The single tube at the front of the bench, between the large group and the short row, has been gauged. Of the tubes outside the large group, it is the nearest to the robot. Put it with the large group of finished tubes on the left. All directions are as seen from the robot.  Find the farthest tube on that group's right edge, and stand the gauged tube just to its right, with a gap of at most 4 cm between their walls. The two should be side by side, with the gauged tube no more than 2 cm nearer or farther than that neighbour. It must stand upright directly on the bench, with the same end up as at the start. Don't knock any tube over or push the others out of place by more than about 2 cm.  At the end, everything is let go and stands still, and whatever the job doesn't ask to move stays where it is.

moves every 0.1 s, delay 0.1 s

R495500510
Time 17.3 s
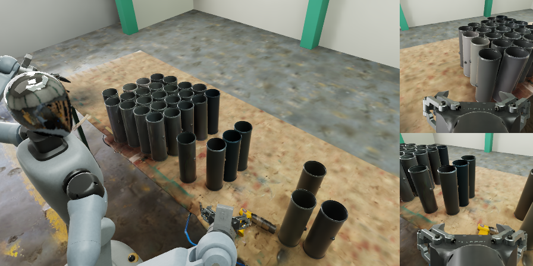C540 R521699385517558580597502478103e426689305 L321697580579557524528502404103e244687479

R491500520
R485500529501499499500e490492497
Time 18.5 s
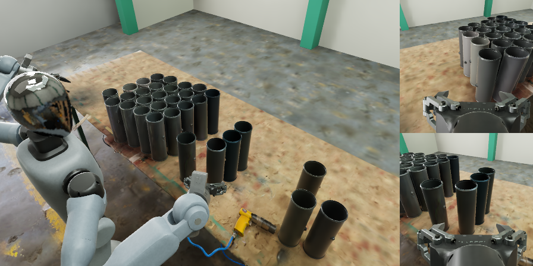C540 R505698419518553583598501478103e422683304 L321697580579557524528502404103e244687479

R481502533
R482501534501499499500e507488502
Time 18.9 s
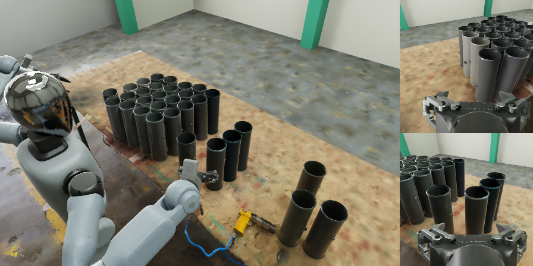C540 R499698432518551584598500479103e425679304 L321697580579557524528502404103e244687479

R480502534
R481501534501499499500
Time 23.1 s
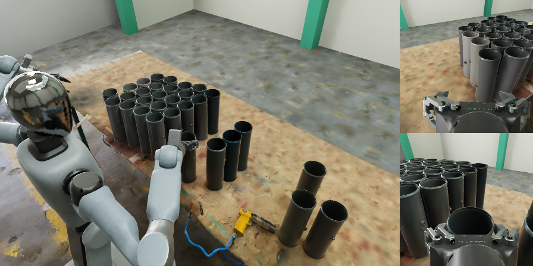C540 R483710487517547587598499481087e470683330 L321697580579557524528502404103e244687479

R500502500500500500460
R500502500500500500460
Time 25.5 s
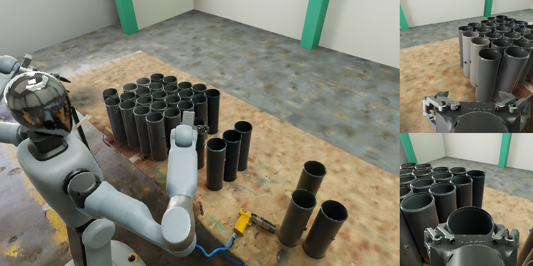C540 R495704506514549586599500484087e484682351 L321697580579557524528502404103e244687479

R523484532503500499490e511486527
R523484532503500499490e509482526
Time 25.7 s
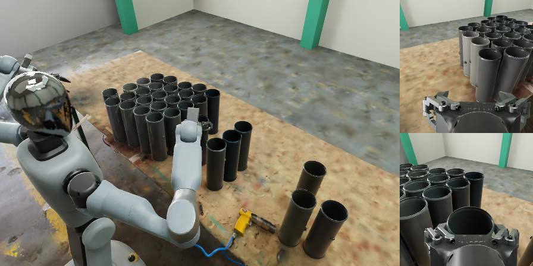C540 R499705512514550586599500484087e487681357 L321697580579557524528502404103e244687479

R523481533504500498490
R523480533504500498490
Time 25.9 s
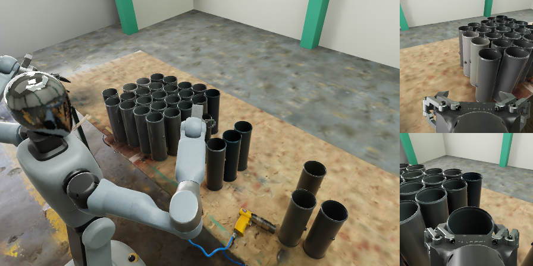C540 R503705517513550585599500485087e489678363 L321697580579557524528502404103e244687479

R523481533504500499490
R523481534504500499490e505482530
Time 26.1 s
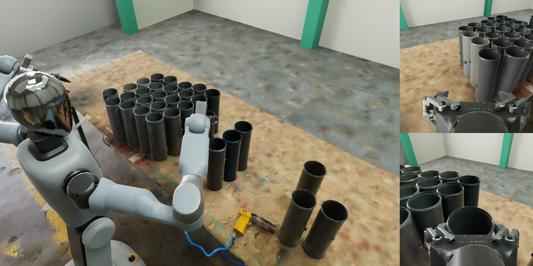C540 R507705523513550586599499485087e490677369 L321697580579557524528502404103e244687479

R523482533504500499490e503479529
R523480532503500499490
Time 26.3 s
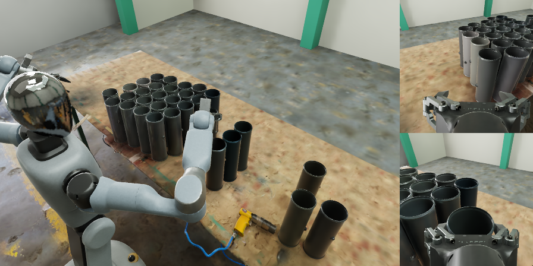C540 R511705530512550586599500486087e491675375 L321697580579557524528502404103e244687479

R524478534504500499490
R523479534504500499490
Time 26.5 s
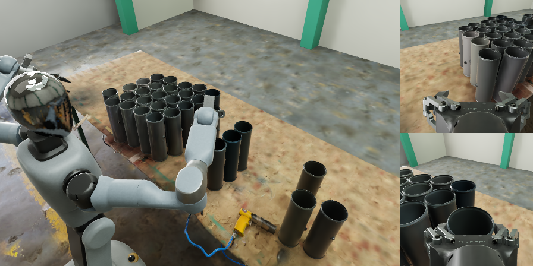C540 R514705536512550586599500486087e492672381 L321697580579557524528502404103e244687479

R523485533504501499490e499485532
R523491532504501499490e497485532
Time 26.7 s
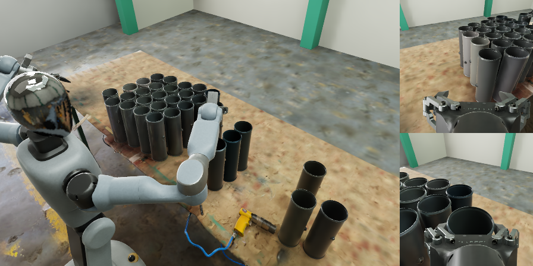C540 R518705542512550586599500487087e492671388 L321697580579557524528502404103e244687479

R520489529503500499490
R515482520504500499490
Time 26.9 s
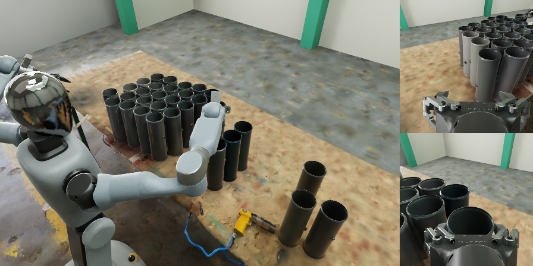C540 R522708547512550586599500487087e492669394 L321697580579557524528502404103e244687479

R512485516504500499490
R510490516503500499490
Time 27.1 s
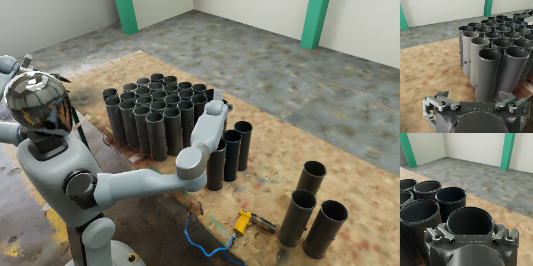C540 R525707550512549586599499487087e491669398 L321697580579557524528502404103e244687479

R508491517503500499490e497492517
R507487516504500499490e496491514
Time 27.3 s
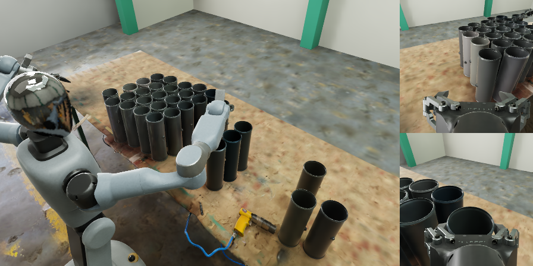C540 R526710553512550586599499487087e491669401 L321697580579557524528502404103e244687479

R507484512504500499490
R505485511504500500490
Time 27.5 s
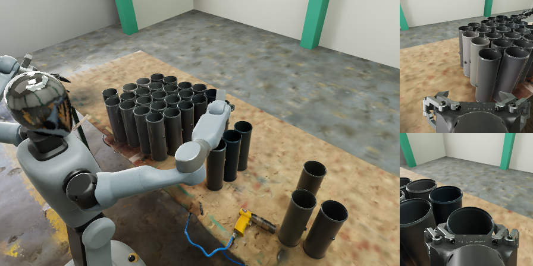C540 R528710555512550586599499487087e490668403 L321697580579557524528502404103e244687479

R504486510503500500490
R502486510
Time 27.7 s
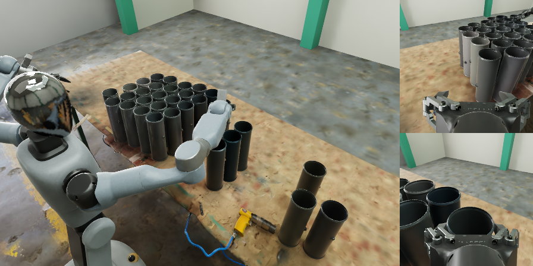C540 R529710556512549586599499487087e490668405 L321697580579557524528502404103e244687479

R502487509503500499490
R502488508503499499490
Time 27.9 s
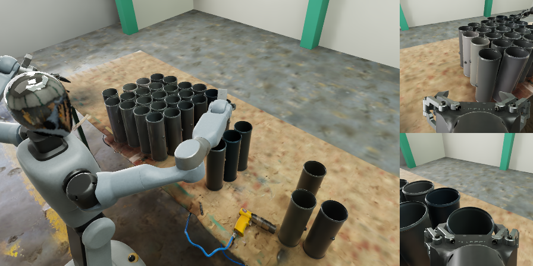C540 R529710557512549586599499486087e490668406 L321697580579557524528502404103e244687479

R503489508e497492507
R502489507e497491506
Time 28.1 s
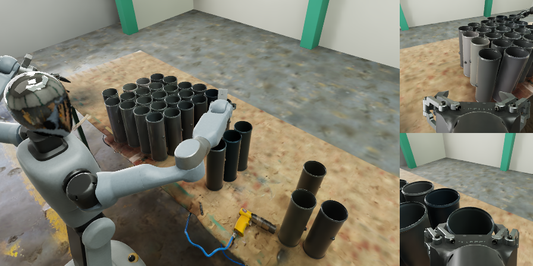C540 R530710558512549587599499487087e490668407 L321697580579557524528502404103e244687479

R501490505
R500490503
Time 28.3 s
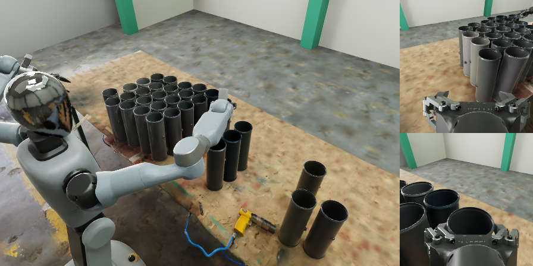C540 R530710558511548587599499487087e489666408 L321697580579557524528502404103e244687479

R500490503
R500490503
R500490503
R500490503
R500490503
